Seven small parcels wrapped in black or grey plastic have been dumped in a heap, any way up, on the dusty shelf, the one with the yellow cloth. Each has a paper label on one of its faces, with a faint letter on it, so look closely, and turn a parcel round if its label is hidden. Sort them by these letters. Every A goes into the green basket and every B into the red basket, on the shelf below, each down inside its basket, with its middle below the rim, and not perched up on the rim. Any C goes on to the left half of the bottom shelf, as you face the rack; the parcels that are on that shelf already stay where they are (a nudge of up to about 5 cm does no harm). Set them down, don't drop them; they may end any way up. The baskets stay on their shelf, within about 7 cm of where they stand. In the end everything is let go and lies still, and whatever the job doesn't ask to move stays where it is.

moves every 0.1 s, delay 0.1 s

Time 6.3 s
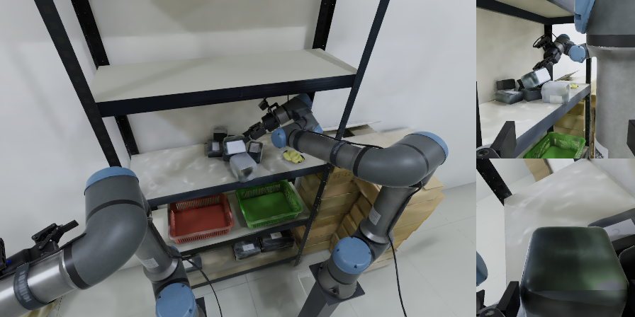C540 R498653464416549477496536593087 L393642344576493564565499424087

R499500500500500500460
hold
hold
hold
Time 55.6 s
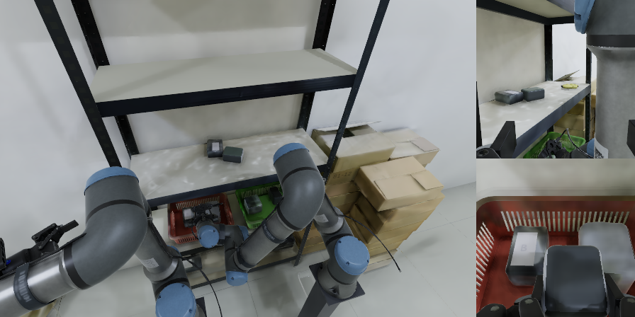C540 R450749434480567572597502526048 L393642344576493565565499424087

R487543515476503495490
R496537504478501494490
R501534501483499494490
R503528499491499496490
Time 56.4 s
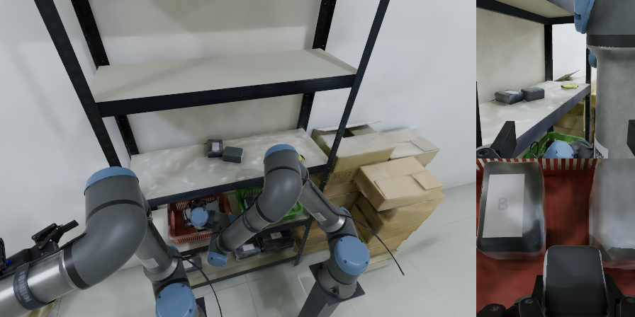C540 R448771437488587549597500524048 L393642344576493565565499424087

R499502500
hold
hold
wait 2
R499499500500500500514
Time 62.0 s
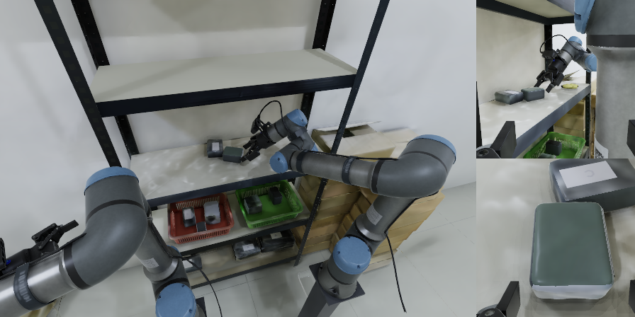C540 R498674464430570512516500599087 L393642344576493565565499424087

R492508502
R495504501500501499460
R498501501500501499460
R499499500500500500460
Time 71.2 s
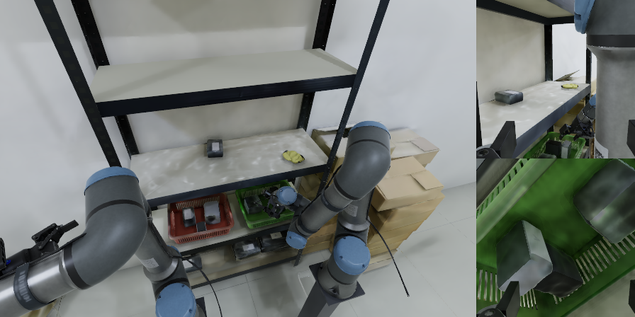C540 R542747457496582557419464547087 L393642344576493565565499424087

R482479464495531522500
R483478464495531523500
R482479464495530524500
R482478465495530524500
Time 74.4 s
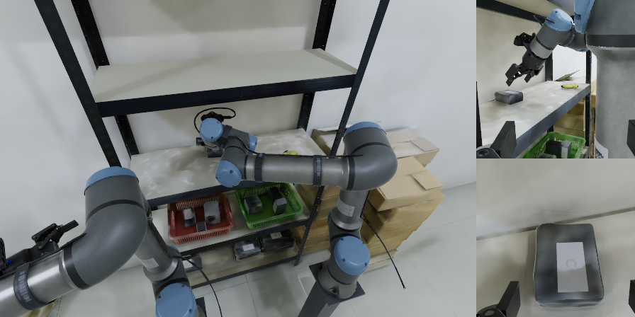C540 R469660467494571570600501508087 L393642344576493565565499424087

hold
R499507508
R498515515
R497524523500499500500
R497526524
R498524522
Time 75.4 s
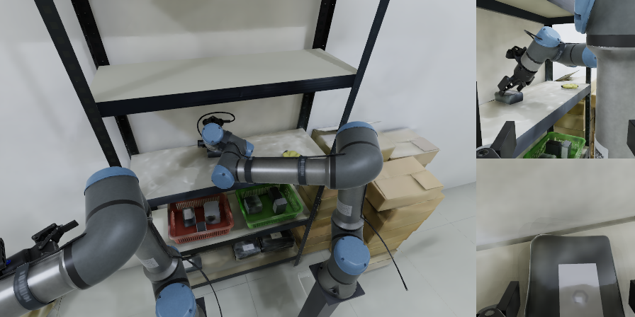C540 R468673480493571570600501508087 L393642344576493565565499424087

R499510508
R499506504500500499460
R500503502500500499460
R500501500500500499460
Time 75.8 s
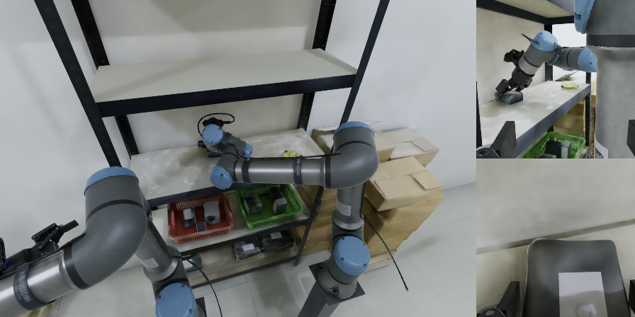C540 R468675482494571570600500508076 L393642344576493565565499424087

R499500500500500500460
R499500500500500500460
R499500500500500500460
R502493493
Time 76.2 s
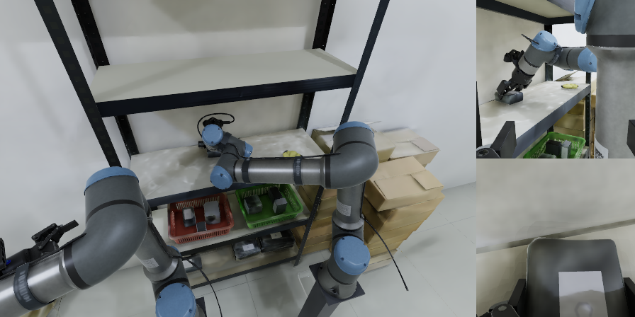C540 R468675482494571570600500508076 L393642344576493565565499424087

R504486485
R506479467498498501490
R507478455496497502490
R508481439492495503490
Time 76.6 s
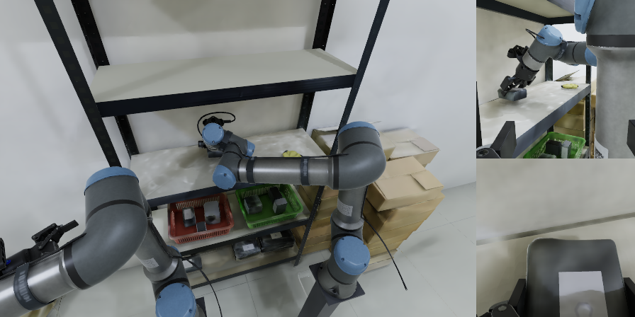C540 R469669472492572568599501510076 L393642344576493565565499424087

R508483432490495503490
R508488426487494504490
R508490425487494504490
R508495425486495504490
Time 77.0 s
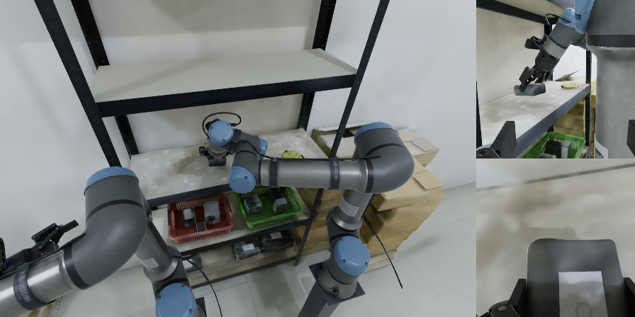C540 R473664446484581556598508517076 L393642344576493565565499424087

R508497425486495503490
R508504426486495502490
R509509427486495502490
R507528438489496500490
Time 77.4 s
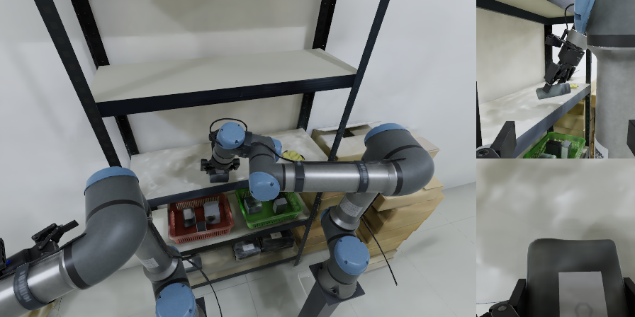C540 R476665419479589540597514521076 L393642344576493565565499424087

R505542449491497498490
R502559466497498495490
R500566477500498494490
R499573488504498493490
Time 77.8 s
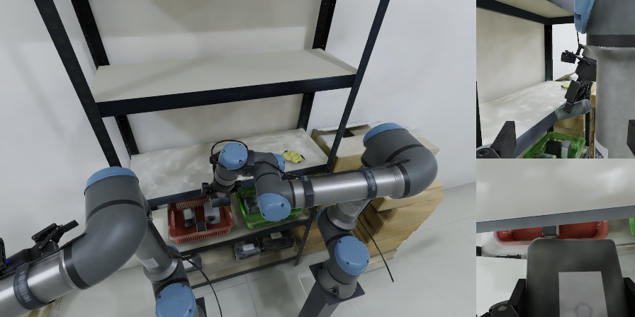C540 R477684404482593533597510523076 L393642344576493565565499424087

R498574493504499494490
R498574496506499494490
R498575498506499495490
R499575498507498495490
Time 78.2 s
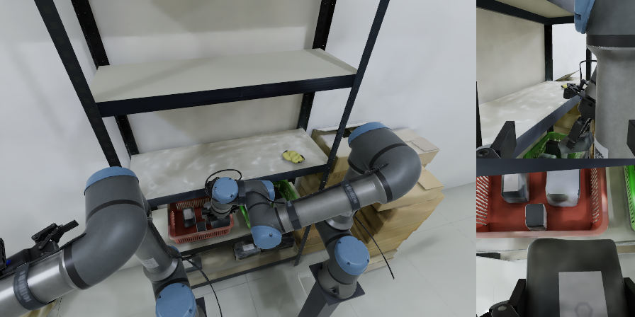C540 R476711402488591539597501525076 L393642344576493565565499424087

R499575499506499495490
R499574499507498495490
R499574499507498496490
R500574499507497497490
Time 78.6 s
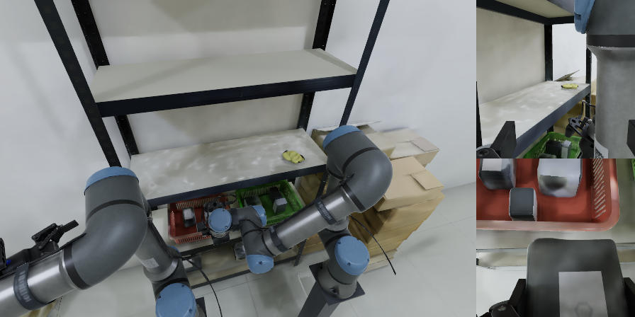C540 R475739401492588547596494527076 L393642344576493565565499424087

R501574499507497497490
R501574499507497497490
R501574498507497498490
R500574498506497499490
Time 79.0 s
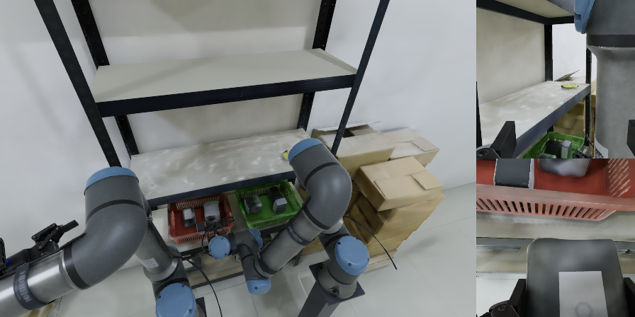C540 R475766401493584554595488530076 L393642344576493565565499424087

R501574498506496500490
R501574498506496500490
R501574498506495501490
R500574497506496502490
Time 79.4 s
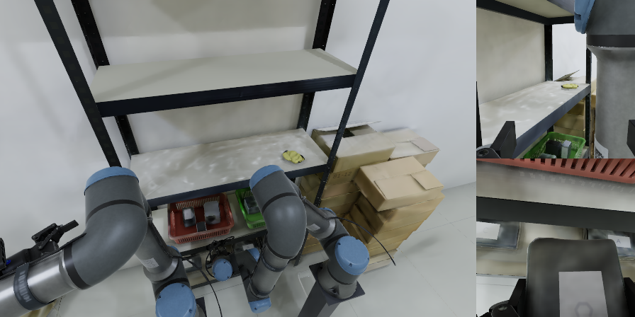C540 R475793400490579560593486534076 L393642344576493565565499424087

R499574497505496503490
R498574496505496504490
R498573497505495504490
R498573496504495506490
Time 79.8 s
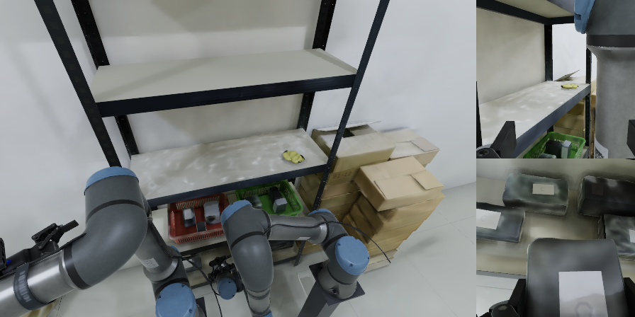C540 R475821399483575564592488538076 L393642344576493565565499424087

R498574496503496507490
R498571496503496508490
R498568496503496508490
R498553496502497507490
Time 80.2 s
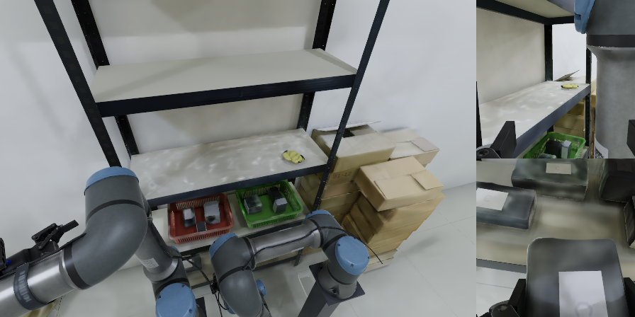C540 R474847397472570566590496543076 L393642344576493565565499424087

R499541497500497506490
R499519498500499503490
R500508500
hold
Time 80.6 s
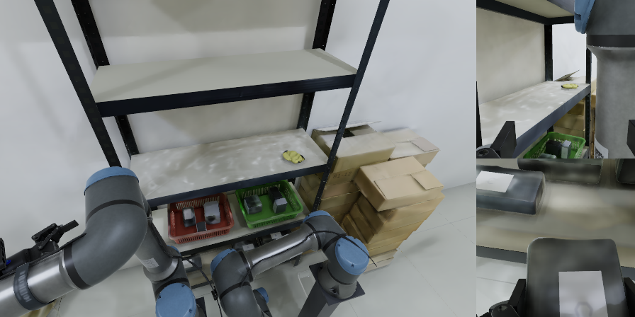C540 R474858397468568566590500545076 L393642344576493565565499424087

hold
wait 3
R497503512500501500490
R494508525500503500490
R490516546500506499490
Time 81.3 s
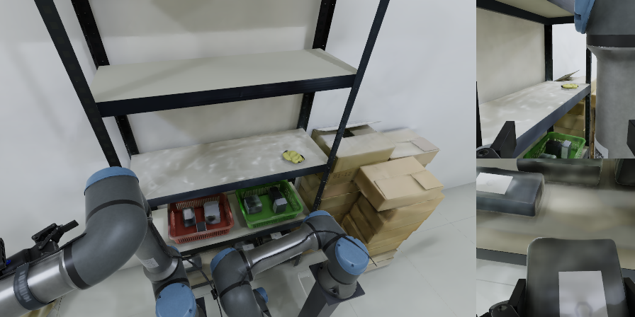C540 R472858400468568566590500543076 L393642344576493565565499424087

R488520556500507499490
R486523566499507499490
R486523566499507499490
R486524567499506499490
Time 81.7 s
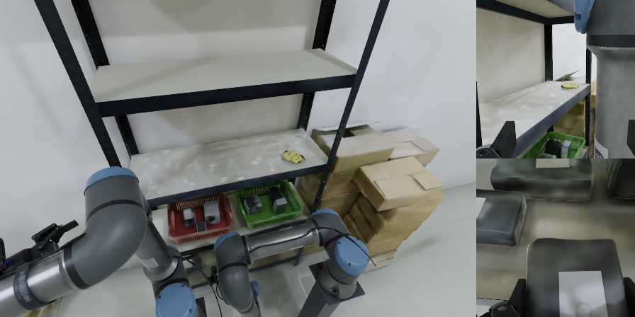C540 R466866423475569568594500535076 L393642344576493565565499424087

R486525566499505499490
R488524559498504499490
R489523551498503500490
R493521537
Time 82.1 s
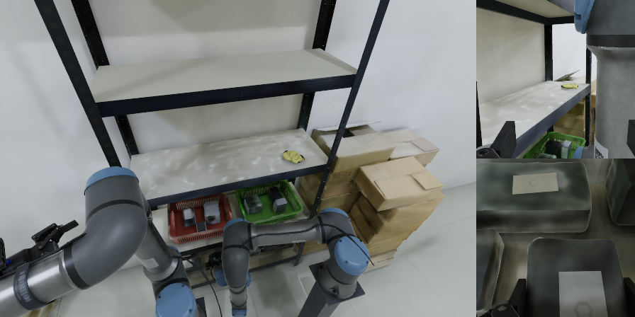C540 R460874445479570568596500529076 L393642344576493565565499424087

R495521530
R499520516
R500520507
R502518500
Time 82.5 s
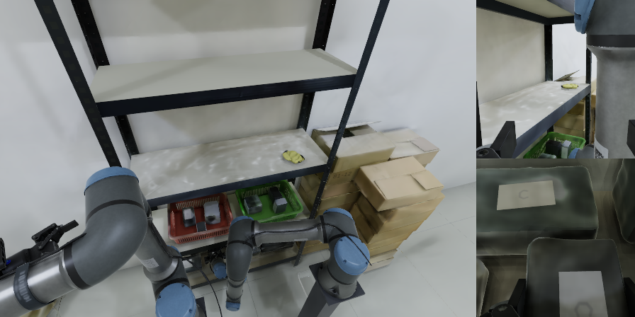C540 R458880453479570568596501529076 L393642344576493565565499424087

R502516500
R502510499
R502505499
R502502499
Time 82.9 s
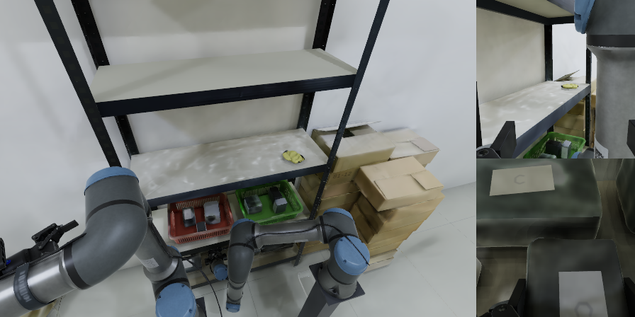C540 R458884453479570568596500529076 L393642344576493565565499424087

R502502499
R502502499
R502502499
R501502499
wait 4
R500499500500501500514
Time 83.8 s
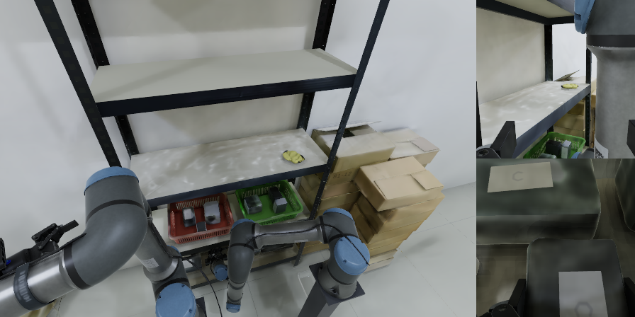C540 R458884453479570568596500529076 L393642344576493565565499424087

R500499500500501500512
R502490494500500500512
R502482489500499500509
R507472472
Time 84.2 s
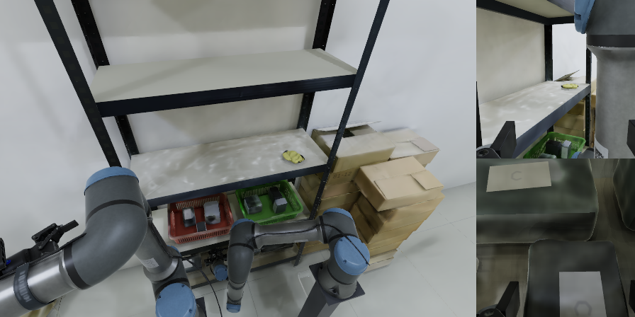C540 R459882450479570568596500529087 L393642344576493565565499424087

R510468460
R515464444
R516465438
R516468435
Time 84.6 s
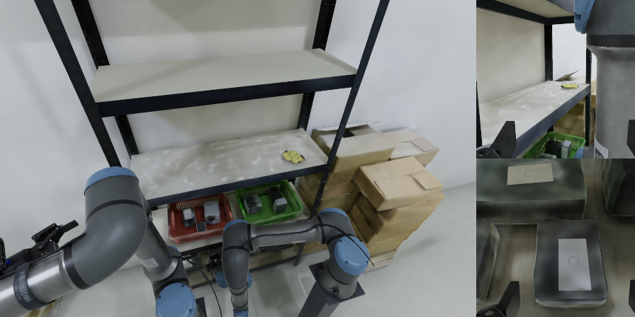C540 R465870432479571568596500529087 L393642344576493565565499424087

R516470437
R513476451
R510481463500499500500
R504490482
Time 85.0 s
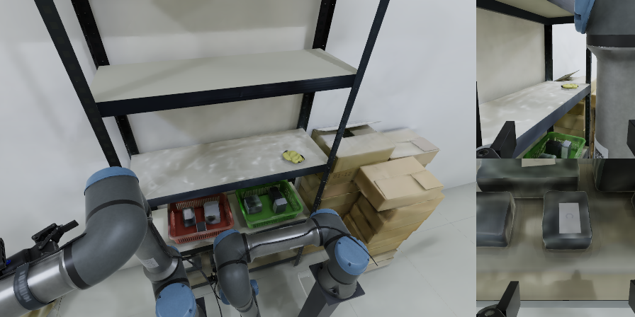C540 R470861413479571568595500530087 L393642344576493565565499424087

R501495492
hold
hold
hold
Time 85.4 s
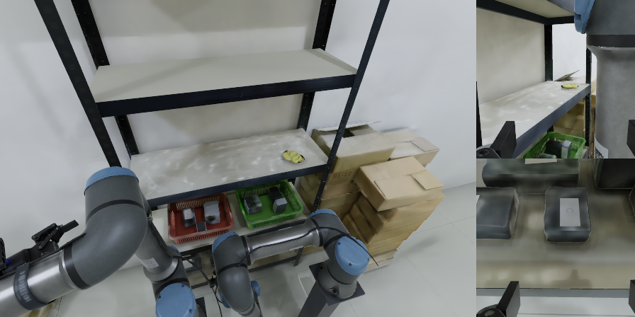C540 R471860411479571568595500530087 L393642344576493565565499424087

hold
hold
hold
hold
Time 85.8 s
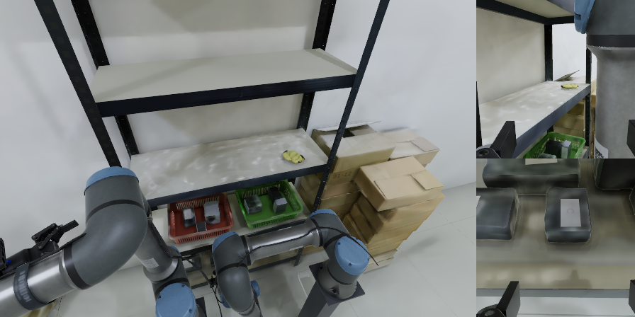C540 R471860411479570568595500530087 L393642344576493565565499424087

hold
hold
hold
hold
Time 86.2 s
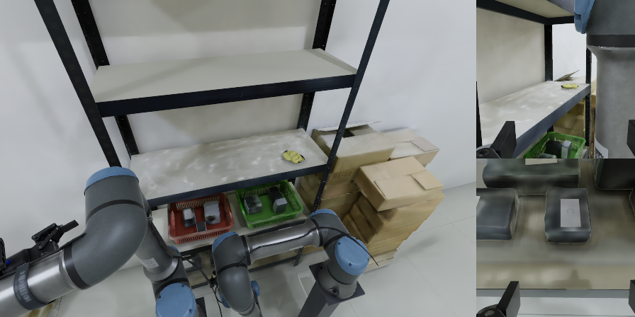C540 R471860411479570568595500530087 L393642344576493565565499424087

hold
hold
hold
hold
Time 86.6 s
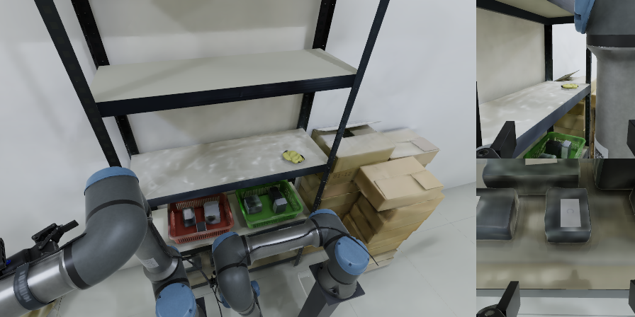C540 R471860411479570568595500530087 L393642344576493565565499424087

done
